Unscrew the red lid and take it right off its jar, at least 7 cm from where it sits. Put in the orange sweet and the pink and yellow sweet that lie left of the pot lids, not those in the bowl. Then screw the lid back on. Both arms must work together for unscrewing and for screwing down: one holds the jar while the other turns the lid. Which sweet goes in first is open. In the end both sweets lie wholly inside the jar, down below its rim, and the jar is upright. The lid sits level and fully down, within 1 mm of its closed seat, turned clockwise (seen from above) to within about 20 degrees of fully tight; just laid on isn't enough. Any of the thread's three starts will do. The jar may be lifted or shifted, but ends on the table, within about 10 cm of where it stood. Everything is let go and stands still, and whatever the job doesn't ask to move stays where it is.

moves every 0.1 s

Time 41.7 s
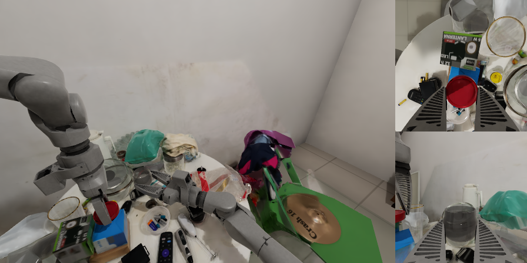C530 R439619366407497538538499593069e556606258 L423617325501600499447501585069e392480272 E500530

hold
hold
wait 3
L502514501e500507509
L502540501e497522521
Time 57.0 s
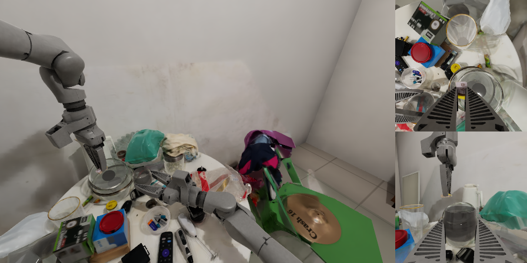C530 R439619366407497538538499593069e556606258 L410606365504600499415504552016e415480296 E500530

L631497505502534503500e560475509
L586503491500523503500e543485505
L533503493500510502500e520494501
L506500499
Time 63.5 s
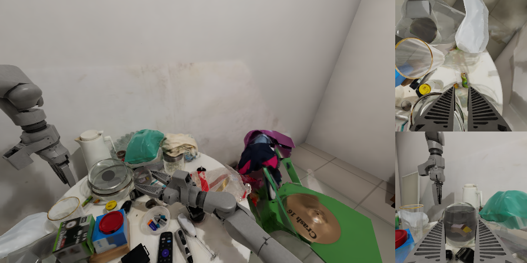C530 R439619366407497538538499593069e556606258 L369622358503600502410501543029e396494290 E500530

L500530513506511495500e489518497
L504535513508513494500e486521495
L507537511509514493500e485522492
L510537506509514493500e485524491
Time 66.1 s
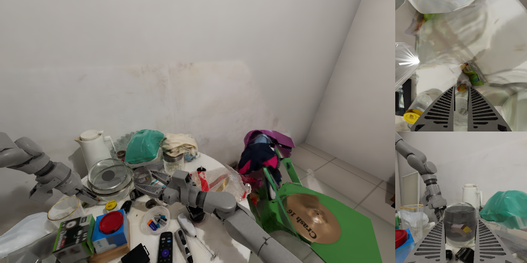C530 R439619366407497538538499593069e556606258 L380655364527594521434502575029e387516288 E500530

L502505502
L502505503
L503504503
L503503502
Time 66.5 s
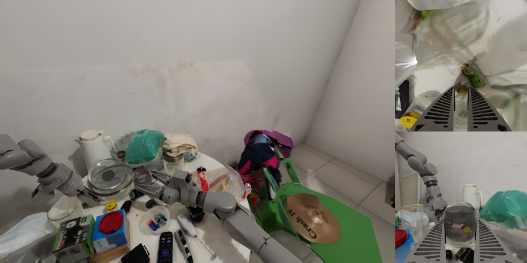C530 R439619366407497538538499593069e556606258 L380657365527594521434502575029e387517289 E500530

L502502502
L502501503
L502500503
L501500502
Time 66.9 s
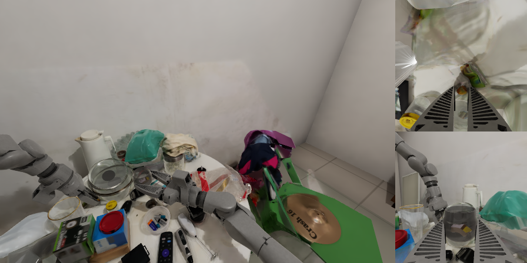C530 R439619366407497538538499593069e556606258 L381657365527594521434502575029e388517289 E500530

L501500502501500500495
L501500502501500500495
L502500501500500500495
L501500501500500500495
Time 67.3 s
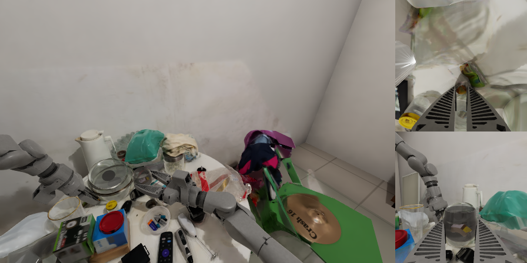C530 R439619366407497538538499593069e556606258 L381657366527594522434501575022e388517289 E500530

L501500500500500500495
L500501500500499500495
L500500500500499500495
L500500499500500500495
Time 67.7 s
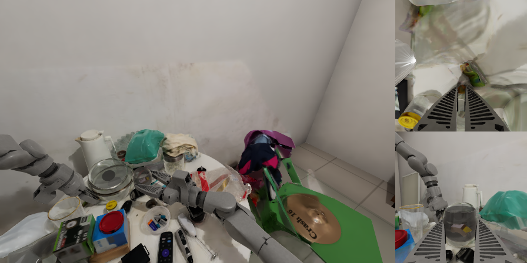C530 R439619366407497538538499593069e556606258 L381657366527594522434501575014e388517289 E500530

L500500499500500500495
L500500500500500500495
L499500500500500500495
L499500500500500500495
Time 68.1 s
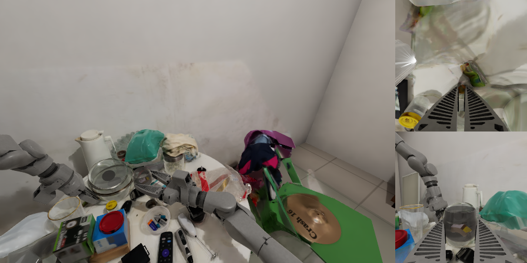C530 R439619366407497538538499593069e556606258 L381657366527594522434501575012e388517289 E500530

L500500500500500500507
hold
L500499500
L500497499
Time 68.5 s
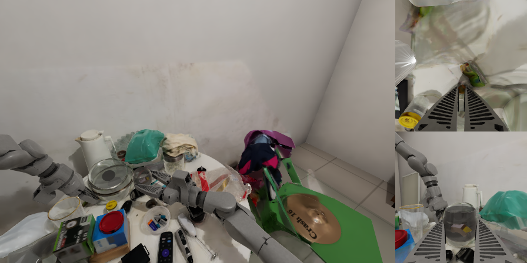C530 R439619366407497538538499593069e556606258 L381657366527594522434501575013e387517289 E500530

L499496499
L498494498
L498493498
L497490498
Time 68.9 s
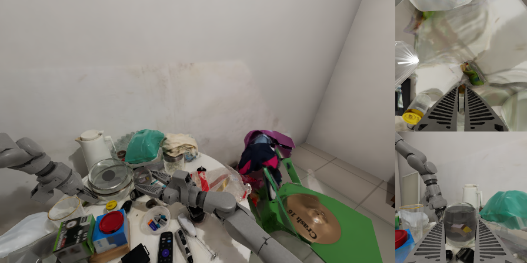C530 R439619366407497538538499593069e556606258 L380655365527594522434501575013e387516287 E500530

L496487497
L498491499
L500496501
hold
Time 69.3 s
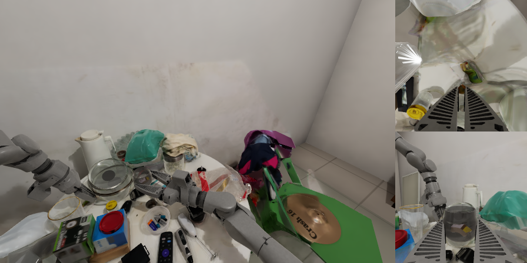C530 R439619366407497538538499593069e556606258 L380652365527594522434501575013e386514286 E500530

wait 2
L498499500e501499501
L495495501498497502500e503495503
L492487505496494504500e505490505
L489479506494492505500e508485507
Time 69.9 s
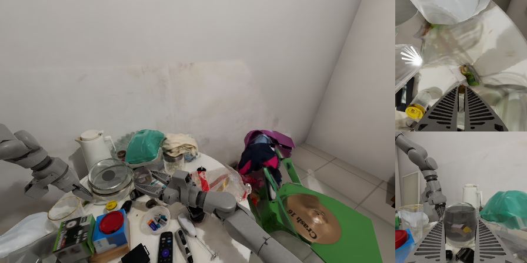C530 R439619366407497538538499593069e556606258 L376649364522596519429502571013e387511287 E500530

L488473504493490505500e510481508
L487467502493488506500e512478508
L487463499492487507500e513475507
L490459496492487507500e513475506
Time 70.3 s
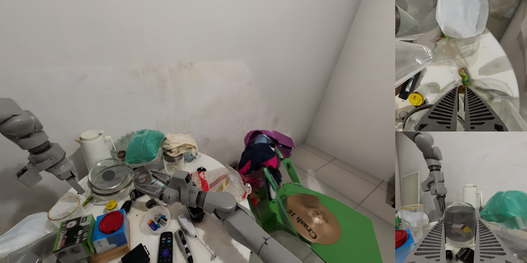C530 R439619366407497538538499593069e556606258 L371637362511599510418503557013e392503290 E500530

L493458492492487506500e513475504
L496459490493488506500e513477503
L498464490494489505500e511480501
L500472492496492504500e509485501
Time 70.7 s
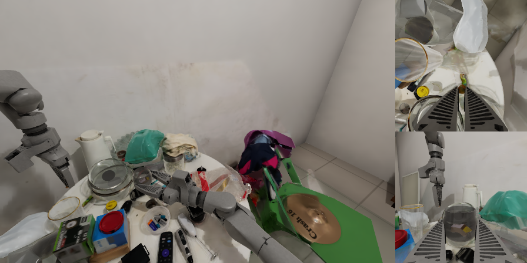C530 R439619366407497538538499593069e556606258 L369622357502600501409502542013e396495291 E500530

L502482496498495502500e506490500
L501492499e503495500
L501498501
L500499501
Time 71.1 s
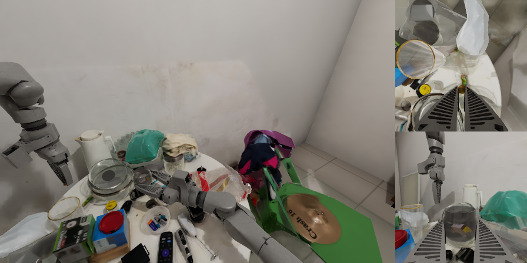C530 R439619366407497538538499593069e556606258 L369619356501600500408501540013e397493291 E500530

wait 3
L516495511501506500500e506495503
L559482534503522499500e521481509
L611469549505541499500e541466513
L645466537504553500500e556457512
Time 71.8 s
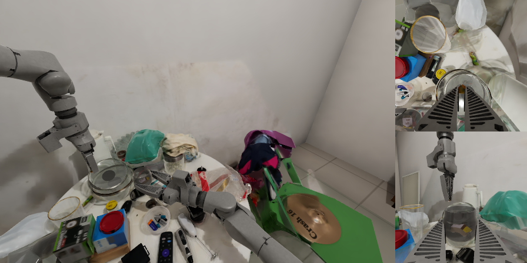C530 R439619366407497538538499593069e556606258 L398612369503600503430500571013e408484294 E500530

L647474506500554502500e563457507
L620486481497546503500e559465502
L573495475496530503500e540479499
L529499486498513501500e518491499
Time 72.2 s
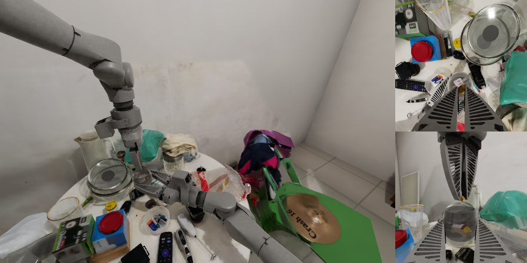C530 R439619366407497538538499593069e556606258 L439607365501600499476501597013e427473296 E500530

L507500497500503500500
hold
hold
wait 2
L501505500
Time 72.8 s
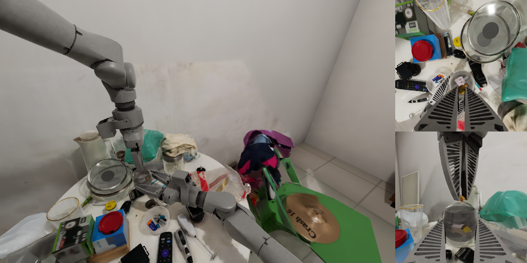C530 R439619366407497538538499593069e556606258 L440607365501600499477501597013e428472296 E500530

L500511500
L500515499
L501516498
L501516498
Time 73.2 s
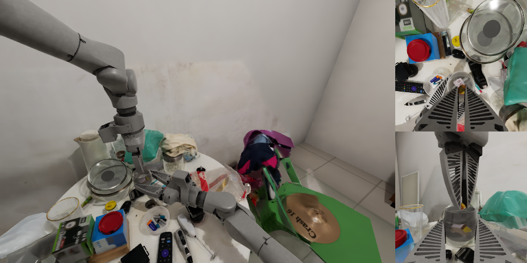C530 R439619366407497538538499593069e556606258 L439612365500600499477501597013e428474298 E500530

L501516498
L502515499
L502513499
L502507499500500500514
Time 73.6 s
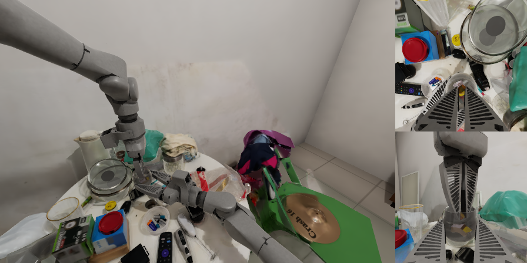C530 R439619366407497538538499593069e556606258 L439617365500600499477501597015e427476300 E500530

L502503500500500500514
L501501500500500500509
hold
hold
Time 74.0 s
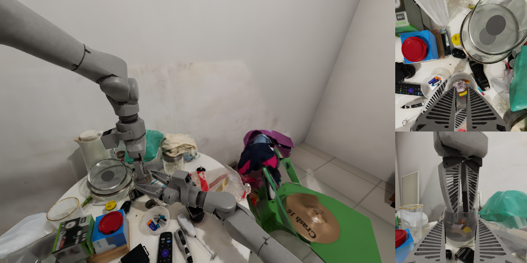C530 R439619366407497538538499593069e556606258 L440617365500600499477501597023e428476300 E500530

hold
L501495500
L501489500
L500484500
L500483500
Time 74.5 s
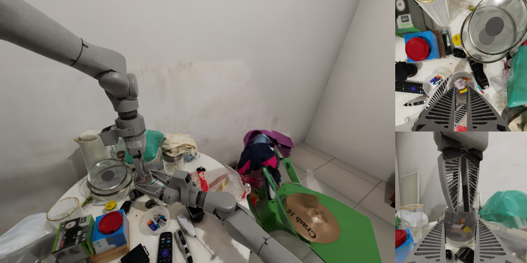C530 R439619366407497538538499593069e556606258 L440613365501600499477501597025e428475298 E500530

L499489500
L498490501500501500540
L498487500500501500540
L499484501500500500540
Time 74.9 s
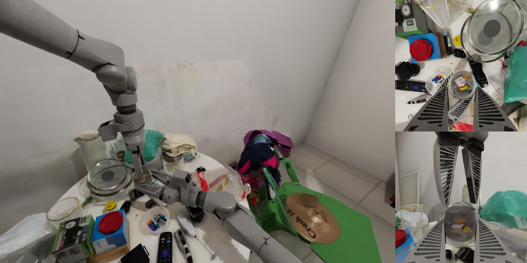C530 R439619366407497538538499593069e556606258 L440608365501600499477501597066e428473296 E500530

L499484501500500500533
L498490502500500501522
L497495502500500501509
L498498501
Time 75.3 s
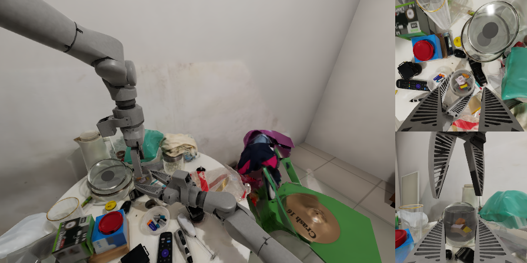C530 R439619366407497538538499593069e556606258 L440605365501600498477502597093e428471295 E500530

L498499501
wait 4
L495502497501498500500e494499497
L486507489501493499500e481499492
L476513475501488498500e465501485
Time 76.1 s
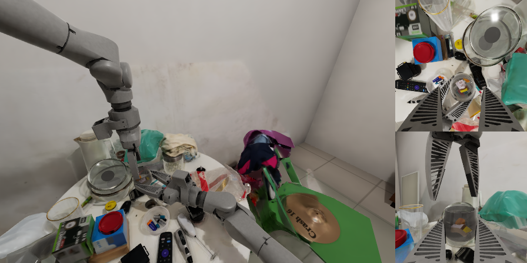C530 R439619366407497538538499593069e556606258 L437606364500600500474500597093e425471294 E500530

L469519462501484498500e453504478
L471522449500483499500e446509472
L477523441499485499500e445515469
L485522438499489499500e449519468
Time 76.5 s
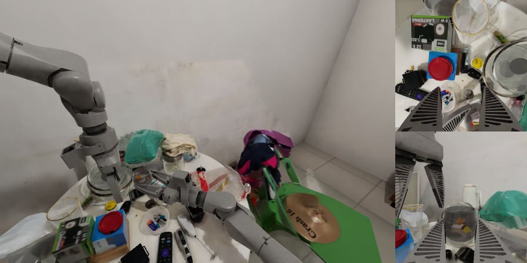C530 R439619366407497538538499593069e556606258 L424616342500600500452500588093e404475283 E500530

L494519443499492499500e456521470
L501513455499495499500e467520476
L503507472e480514485
L503503488e492507494
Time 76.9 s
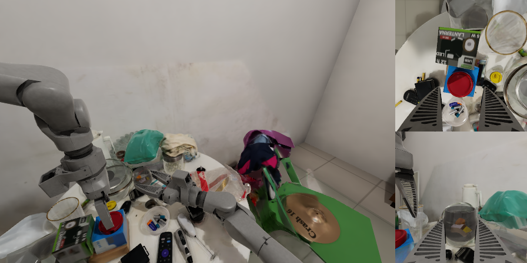C530 R439619366407497538538499593069e556606258 L423621327500600500447501585093e392482274 E500530

L502501496
L501500498
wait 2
L501501498
hold
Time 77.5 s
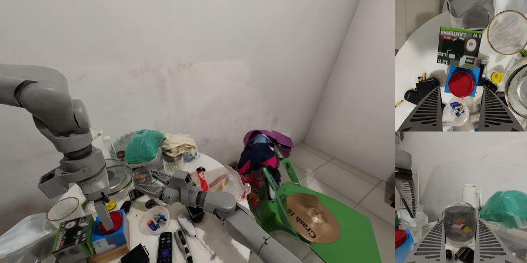C530 R439619366407497538538499593069e556606258 L423621326501600500447501585093e392482274 E500530

hold
hold
L500511500e499506506
L499531499e496518514
L500537498e495522516
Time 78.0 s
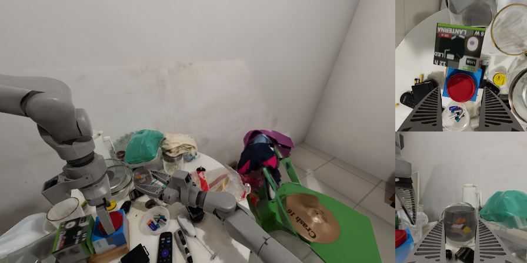C530 R439619366407497538538499593069e556606258 L422628325500600500447501585093e391485276 E500530

L501522498e497514509
L502506500
L500501503
L500500503
L500500502
L500500502
L500500502
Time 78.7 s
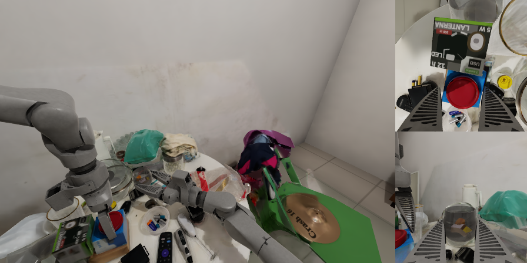C530 R439619366407497538538499593069e556606258 L423632325501600499447501585093e390488278 E500530

hold
hold
L501500501500500500460
L501500500500500500460
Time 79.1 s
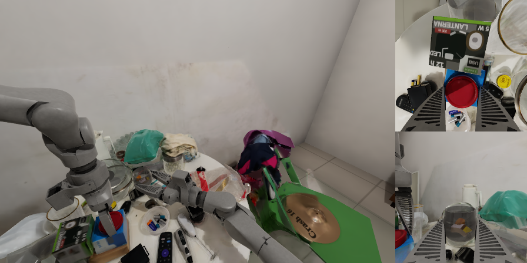C530 R439619366407497538538499593069e556606258 L423631325501600500447501585072e390488278 E500530

L500500499499500500460
L500500499499500500460
L500500500500500500460
L500500500500500500460
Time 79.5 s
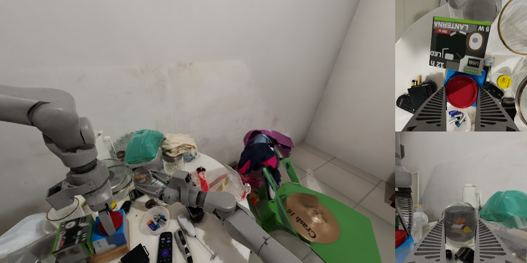C530 R439619366407497538538499593069e556606258 L423631325501600499447501585070e391488278 E500530

L500498500
L500496500
L500490500
L500486499
L500489499
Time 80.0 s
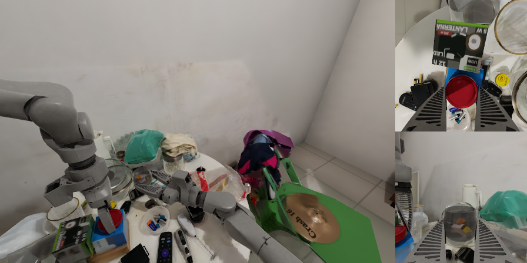C530 R439619366407497538538499593069e556606258 L423628326501600499447501585070e390486277 E500530

L499489499
L499486499
L499489499
L498489500
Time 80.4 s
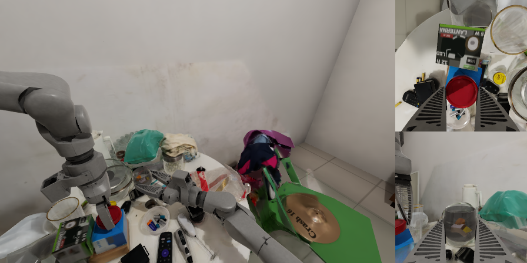C530 R439619366407497538538499593069e556606258 L423624326501600499447501585070e391485275 E500530

L498487499
L498489499
L498489500
L498487499
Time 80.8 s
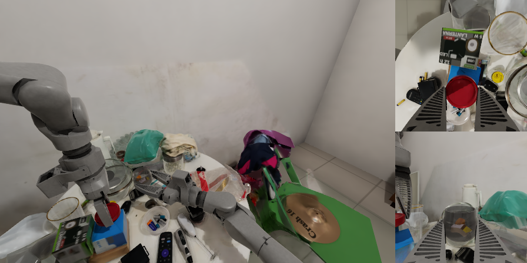C530 R439619366407497538538499593069e556606258 L423620325501600499447502585070e391483273 E500530

L498489499
L498488500
L498486499
L497489500
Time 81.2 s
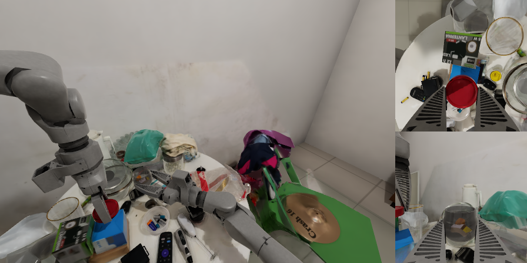C530 R439619366407497538538499593069e556606258 L423614325502600499447502585070e391480271 E500530

L497495501
L498499500e504495499
L498500499e503495499
hold
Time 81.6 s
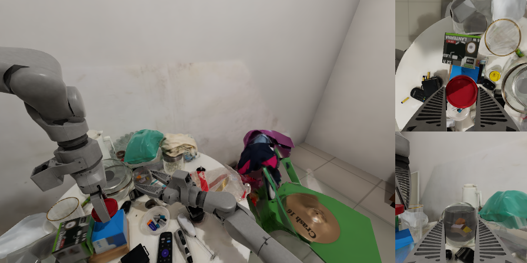C530 R439619366407497538538499593069e556606258 L423614325501600499447501585070e392479270 E500530

hold
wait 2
L497499504e503498502
L494496514499498501490e511492511
L493493530499497502490e524487523
